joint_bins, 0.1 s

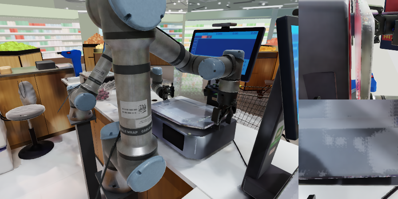R joints -88 -89 -119 -63 90 -92, 441 -448 144, 0 0 -100, 100 6 0, 88. L joints -88 -128 -93 -139 20 90, 477 -41 143, -32 -95 0, 0 0 100, 88. Camera -193 -830 522, 51 79 -35, 84 -55 -1

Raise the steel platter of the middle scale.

128 128 128 128 128 129 255 128 128 128 128 128 128 255
